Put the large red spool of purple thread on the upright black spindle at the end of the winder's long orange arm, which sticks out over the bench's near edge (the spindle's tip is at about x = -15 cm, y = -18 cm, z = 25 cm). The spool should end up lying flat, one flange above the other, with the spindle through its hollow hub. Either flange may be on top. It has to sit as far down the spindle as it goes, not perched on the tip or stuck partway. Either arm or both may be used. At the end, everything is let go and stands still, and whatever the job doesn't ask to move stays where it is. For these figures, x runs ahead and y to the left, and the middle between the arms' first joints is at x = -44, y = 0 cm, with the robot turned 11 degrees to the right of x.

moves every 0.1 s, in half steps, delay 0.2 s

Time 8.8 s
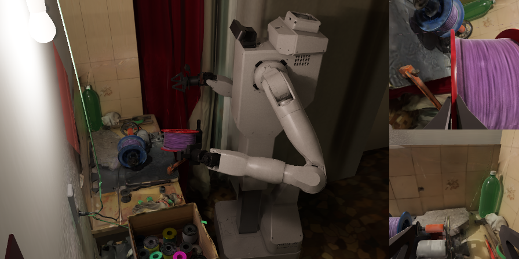C534 R457739722401505486486501599089e607786728 L478773607439532573505410544006e615760536

L518444578538514502495
L518442576538514502495e478510500
L511442553530510505495e477496488
L504444541526508505495
L499448534524508504495
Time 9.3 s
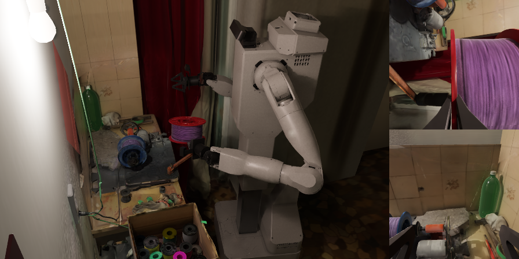C534 R457739722401505486486501599089e607786728 L484772623449522583504404527006e613761537

L502450540526508503495
L508448541526508503495e480504496
L506446535524508504495e481498490
L501446526521506506495
L498446520521504506495
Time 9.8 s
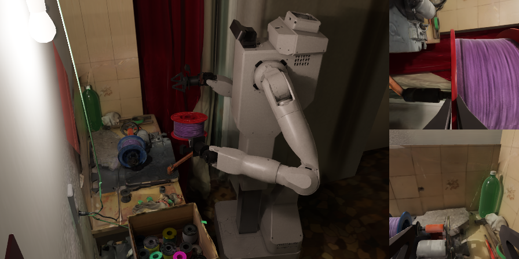C534 R457739722401505486486501599089e607786728 L485773629453518586502402522006e610762537

L502448524522504504495
L505448529524506504495e484502496
L503448526524506504495e483498492
L499446514519504506495
L495446506517502506495
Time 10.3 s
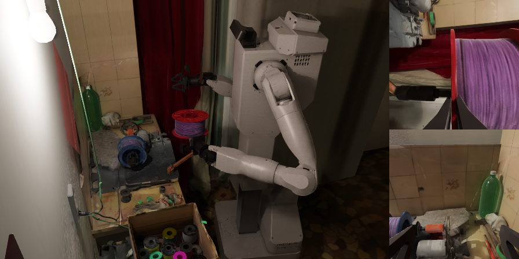C534 R457739722401505486486501599089e607786728 L486773633455516588501402518006e608762536

L497446508517502506495
L501446508517502506495
L501448508517502506495
L501448510517502506495
L499458508514502505495
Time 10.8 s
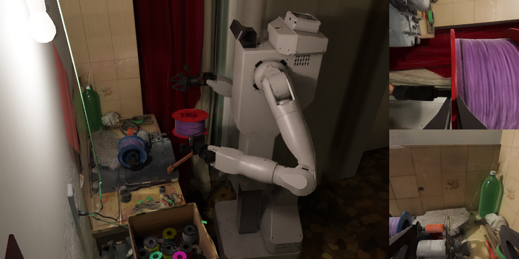C534 R457739722401505486486501599089e607786728 L486772633455514588502401517006e607761535

L498476504506500505495
L498492500
hold
hold
hold
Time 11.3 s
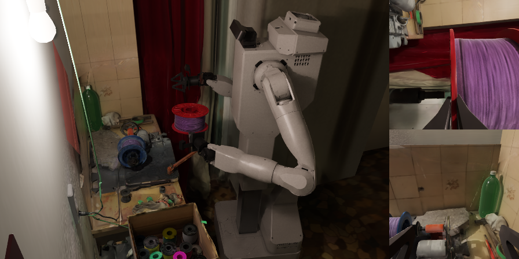C534 R457739722401505486486501599089e607786728 L485766633455509589504401512006e606762535

L507500513
L510502523
L519504548502500498495
L527506565
L523504555502502498495
L521498554
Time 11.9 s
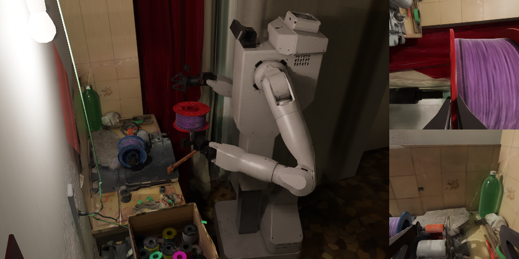C534 R457739722401505486486501599089e607786728 L488767641455508589504401511006e607764539

L518500558504500502495
L522502563
L527504567
L527506569
L519506554502498498495
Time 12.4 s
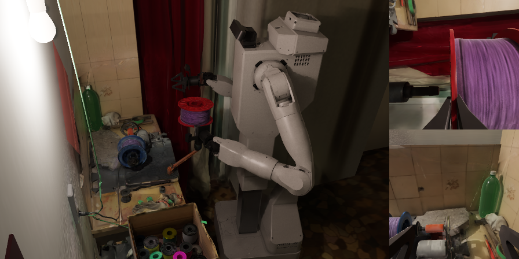C534 R457739722401505486486501599089e607786728 L495768657456506590504400509006e609771548

L516518542
L512528535
L510548523
L507562511
L506564499
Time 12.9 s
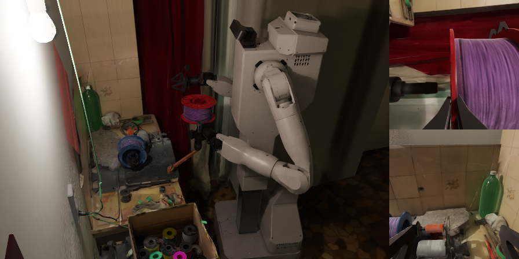C534 R457739722401505486486501599089e607786728 L497774665455505589504400508006e611775554

L502556496e513504513
L506542501e511506515
L508532505
L506524505
L506522505
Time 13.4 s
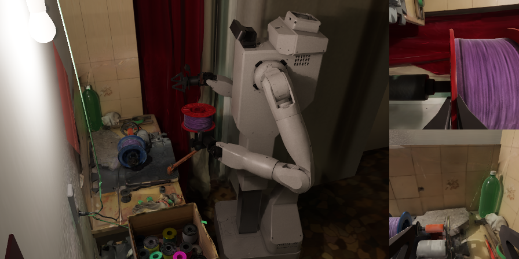C534 R457739722401505486486501599089e607786728 L497786664455506589503400509006e613775556

L506520505
L508516505
L507510507
L507510507
L507514507
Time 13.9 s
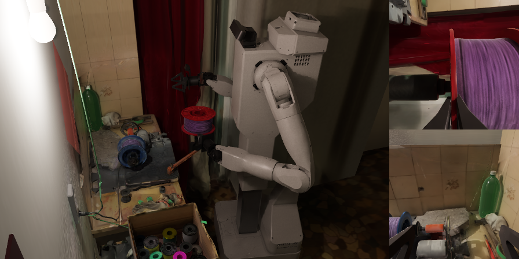C534 R457739722401505486486501599089e607786728 L497790663454506589503400508006e613775557

L507514507
L505508507
L505500507
L505496509
L505496509
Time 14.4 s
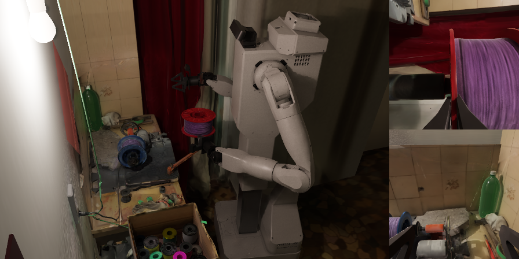C534 R457739722401505486486501599089e607786728 L497793663454506589503400509006e613776557

L505496509
L505498507
L504498502
hold
hold
hold
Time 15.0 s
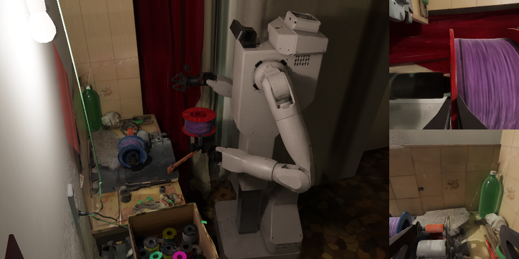C534 R457739722401505486486501599089e607786728 L498792664455506589503400508006e613776557

hold
L498504498
L496508496
L496512496
L498518496
L498518498
L500518498
L500516498
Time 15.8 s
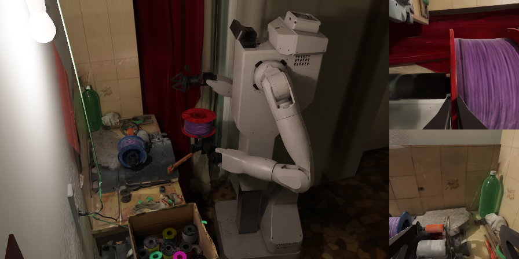C534 R457739722401505486486501599089e607786728 L497795663455506589504400508006e613776557

L498514500
L498514500
L498516498
L498514498
L498516498
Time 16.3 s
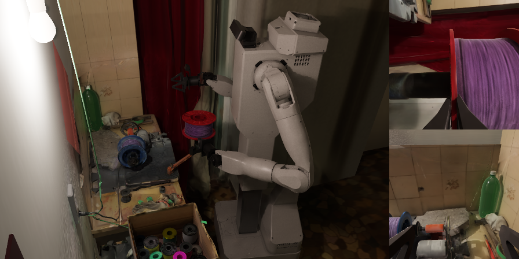C534 R457739722401505486486501599089e607786728 L498798663455506589504400508006e613776558

L498516498
L498514498
L498514500
L498516500
L498514500
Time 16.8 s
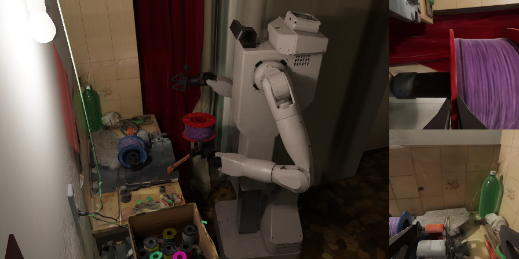C534 R457739722401505486486501599089e607786728 L498801662456506589504400508006e613776558

L498516498
L498516498
L498514498
L498514498
L498516498
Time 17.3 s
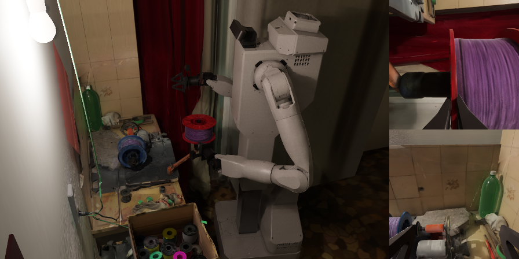C534 R457739722401505486486501599089e607786728 L498804662456506589503400508006e612776558

L498516500
L498516500
L498516498
L498514498
L498516498
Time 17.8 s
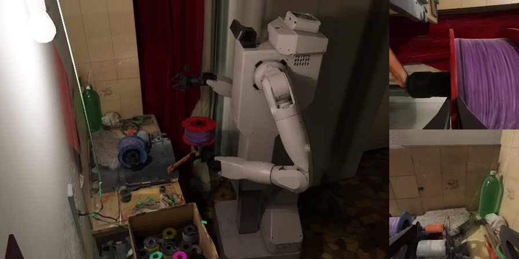C534 R457739722401505486486501599089e607786728 L498807662456505590504400508006e612777559

L498518498
L500516498
L498516498
L500516500
L498516500e503506512
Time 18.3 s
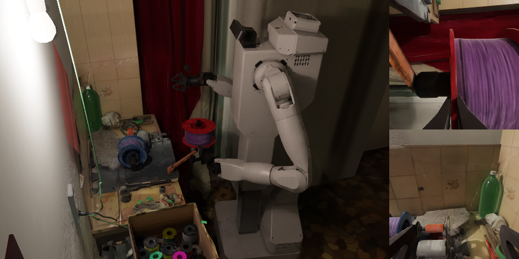C534 R457739722401505486486501599089e607786728 L497811661456505589504400508006e611777559

L498516498
L500516498
L500514496
L500518496
L500520498
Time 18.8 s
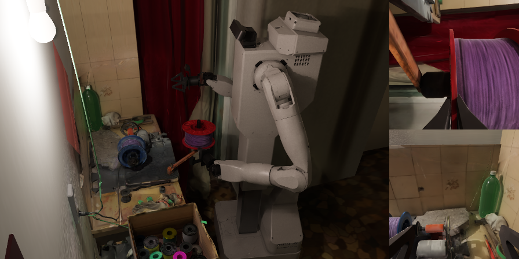C534 R457739722401505486486501599089e607786728 L497814661456505590504400508006e611778560

L500518498
L498516498
L498516498
L498512500
L500510500
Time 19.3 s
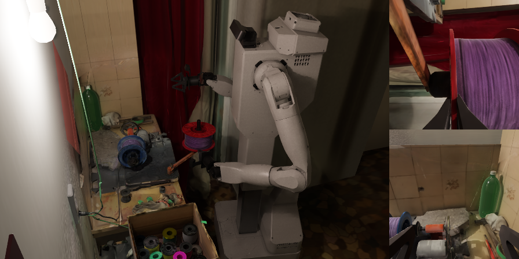C534 R457739722401505486486501599089e607786728 L497816660456505589504400507006e611778561

L500510498
L500510498
L500510498
L500510498
L500510498
L500510500
L500508498496500500522
L500508498496500500522
L502512498494500499517
L504524496492500497500
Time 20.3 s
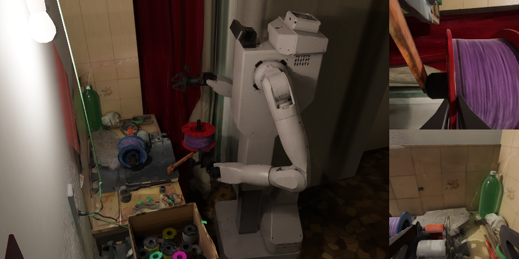C534 R457739722401505486486501599089e607786728 L496814661456501590505400504024e611779561

L504522496492500497500
L504514498
L504508498
L507506491
L508502483
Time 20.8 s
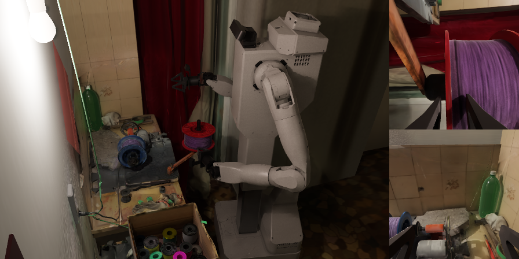C534 R457739722401505486486501599089e607786728 L496815661455503589505400506026e611778561

L518498464500500500514
L523498450500500500514
L522502458498500500509
L519502468498500498512
L517496474500500498511
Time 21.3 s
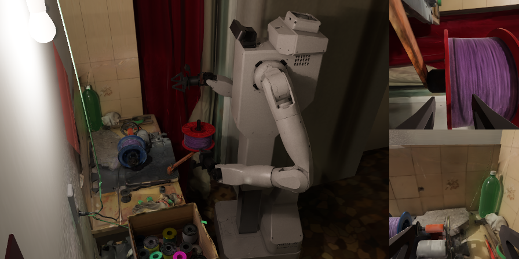C534 R457739722401505486486501599089e607786728 L500815654456504590505400507039e613775557

L515494475502500500507
L512498477
L510500479
L508500483
L508498485
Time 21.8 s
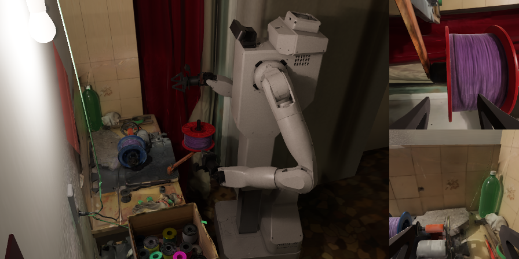C534 R457739722401505486486501599089e607786728 L502815649456504590505400507050e615772552

L508498485
L508498485
L505500488
L503500494
hold
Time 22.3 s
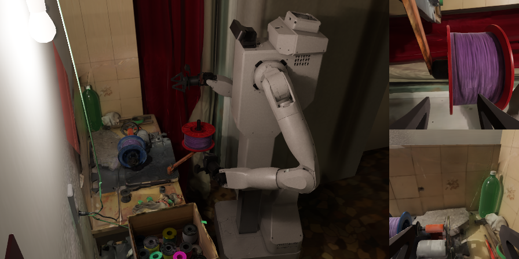C534 R457739722401505486486501599089e607786728 L504814646456504590505400507050e616770550

hold
hold
hold
hold
hold
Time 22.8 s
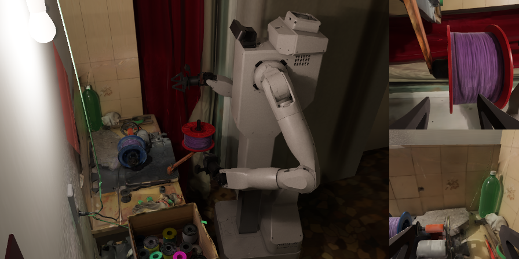C534 R457739722401505486486501599089e607786728 L504814646456504590505400507050e617770550

hold
hold
hold
hold
hold
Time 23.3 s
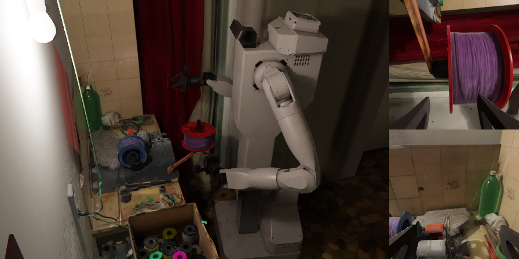C534 R457739722401505486486501599089e607786728 L504814646456504590505400506050e617770550

hold
hold
hold
hold
hold
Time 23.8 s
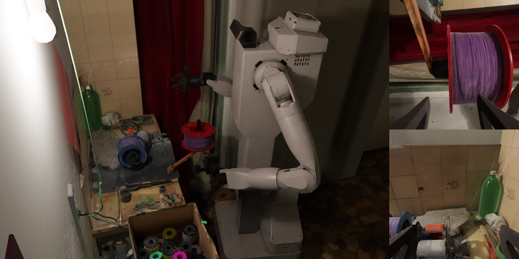C534 R457739722401505486486501599089e607786728 L504814646456504590505400506050e617770550

done
